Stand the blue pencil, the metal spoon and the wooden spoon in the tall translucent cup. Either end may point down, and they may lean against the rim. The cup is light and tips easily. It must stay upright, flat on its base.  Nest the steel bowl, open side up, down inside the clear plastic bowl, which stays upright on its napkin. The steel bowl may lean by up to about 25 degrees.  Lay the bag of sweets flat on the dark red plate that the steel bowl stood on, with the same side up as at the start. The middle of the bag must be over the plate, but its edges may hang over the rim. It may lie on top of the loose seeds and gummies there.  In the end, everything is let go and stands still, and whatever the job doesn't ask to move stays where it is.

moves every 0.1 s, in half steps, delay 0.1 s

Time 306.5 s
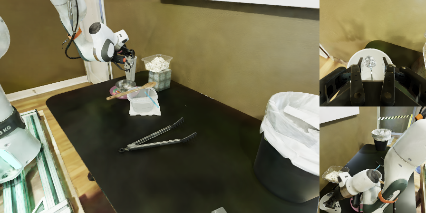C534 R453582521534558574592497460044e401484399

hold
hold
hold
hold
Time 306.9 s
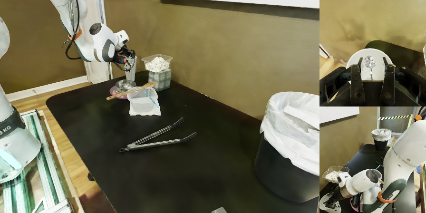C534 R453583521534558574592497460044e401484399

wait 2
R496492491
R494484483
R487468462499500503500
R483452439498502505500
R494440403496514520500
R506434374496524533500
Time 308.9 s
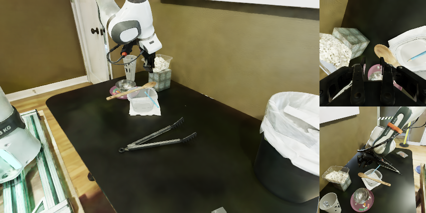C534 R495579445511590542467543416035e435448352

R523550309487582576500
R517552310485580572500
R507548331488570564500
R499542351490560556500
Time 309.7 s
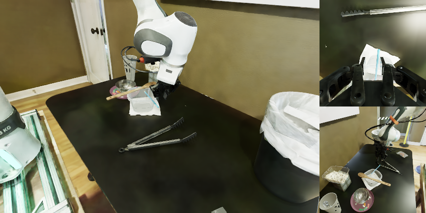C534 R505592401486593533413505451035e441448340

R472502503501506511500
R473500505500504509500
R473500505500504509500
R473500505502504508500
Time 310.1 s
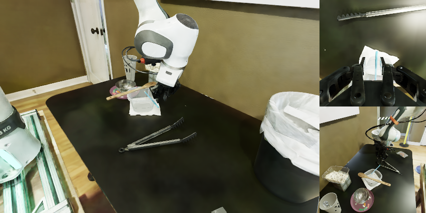C534 R504592400484593533412502453035e442448340

R478498505501502506500
R485498501
R491498496
R496498496
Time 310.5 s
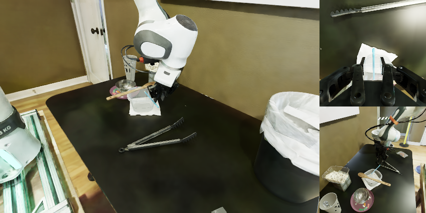C534 R502593401482592534411500454035e442448340

R497496495
R498496496
R499494498
R499494498
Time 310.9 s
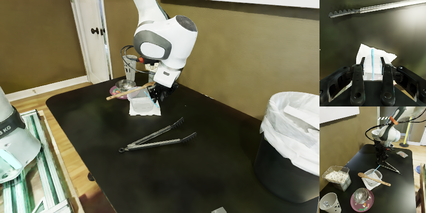C534 R502593400482592534411499454035e441448340

R499496498
hold
hold
hold
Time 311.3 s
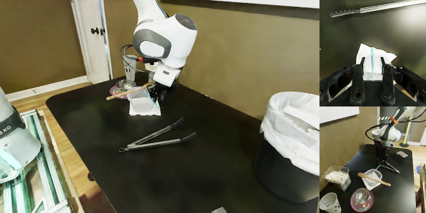C534 R502592400482592534411500454035e441448340

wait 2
R502512504500500500495
R504522507500500500495
R503544514500500500495
R505568520
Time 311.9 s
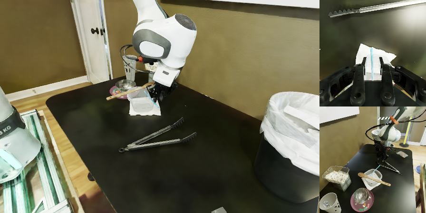C534 R501592400482592534411499454030e441448340

R505574518
R508572516
R512552514
R515534512
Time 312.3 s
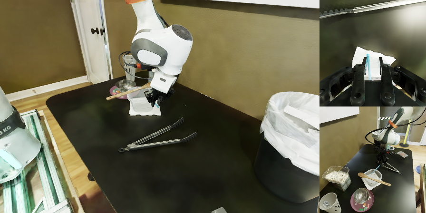C534 R499600401481592533411498454029e444451342

R518520513
R519514515
R519512515
R519514515
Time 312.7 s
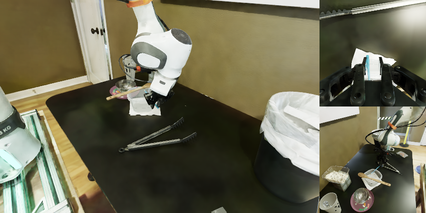C534 R499602401481592533411498454029e446452343

R513514513504500498471
R508512512502500499471
R505508506502500499474
R503502501500500500484
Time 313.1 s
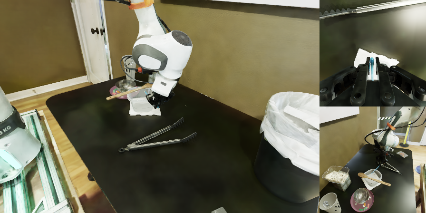C534 R500603403482592534411500454007e447453343

R501498497500500500493
R500498496500500500493
R498498496500500500493
R498498496
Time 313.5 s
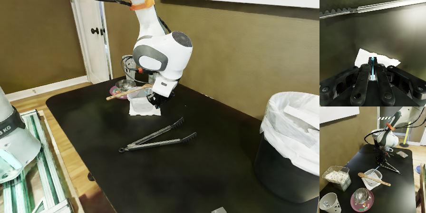C534 R501603403482592534411500454007e448454343

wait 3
R496488497
R494478496
R488452508501496497493
R483426520504492494493
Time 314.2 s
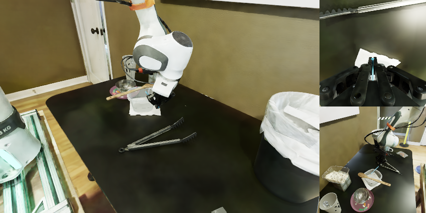C534 R501603403482592534411500454007e447453343

R473392549505482488493
R462370571510474484493
R450358601512462476493
R442356621514454470493
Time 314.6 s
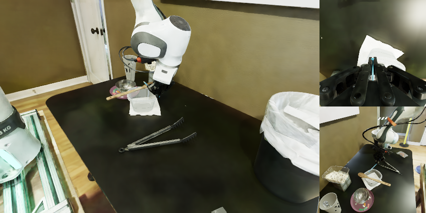C534 R501591412486592537416509447007e441449343

R434364636515446463493
R431374644517442458493
R431384649518438451493
R433394652520434447493
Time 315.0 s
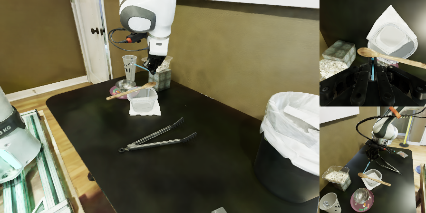C534 R493571434492590543437529428007e430443344

R431402658521430440493
R431408662523426435493
R428416664522424428493
R426424665522420424493
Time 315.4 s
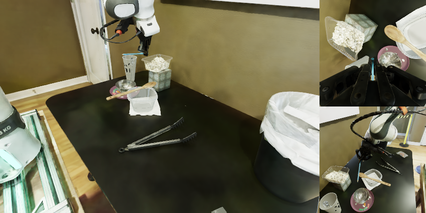C534 R480555462504584553485553417007e423441348

R425434667520420419493
R427446671518418415493
R430456672516420411493
R433464670514422408493
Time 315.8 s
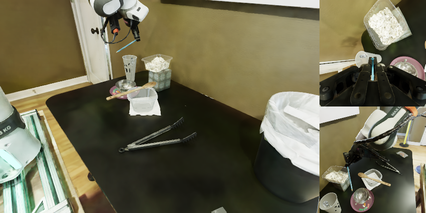C534 R467544485514574566543555428007e421444355

R439468667512426404493
R440470666511428401493
R447472654510438408493
R455474641508446413493
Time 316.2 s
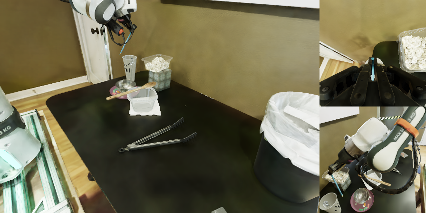C534 R458540505520563575581532452007e419449366

R471480611506460432493
R484484589504470446493
R496488558504482467493
R505490538503490479493
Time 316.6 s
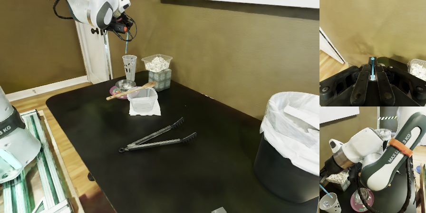C534 R451538520522554581596504471007e414456377

R507490523503494487493
R504490516502496490493
R500492513501496493493
R499492512501496493493
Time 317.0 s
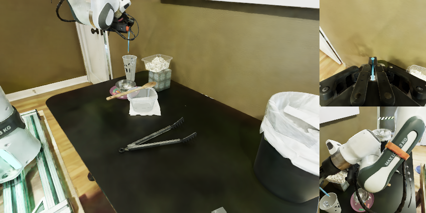C534 R452537521523553582596501473007e414457379

R498496510
R499498507
R498500505
hold
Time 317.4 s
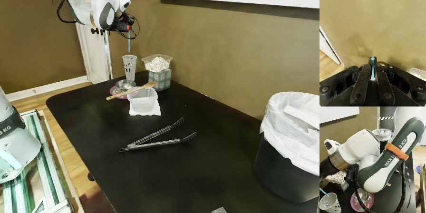C534 R452536523523552582597498474007e413458379

hold
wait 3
R501514502
R501530506
R503568514
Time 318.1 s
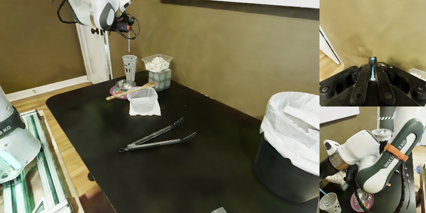C534 R452537523523552582597498474007e413459381

R504602521499502503493
R504634525
R503652528499502503493
R502654526499502503493
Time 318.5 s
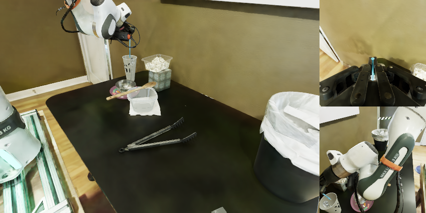C534 R452554524523554581597497474007e415468387

R501648524499500503493
R501624515499500503493
R501602511499502503493
R502568504
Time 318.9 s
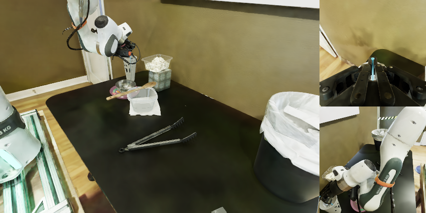C534 R452576525523556580597497475007e417480394

R502542499499502503493
R500516500
R500502500
R500494500
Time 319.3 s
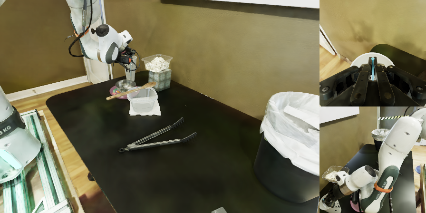C534 R452582525523556579597497474007e417485396

R500496500
R499496498499502503514
R499496498499502503508
R499496498499502503508
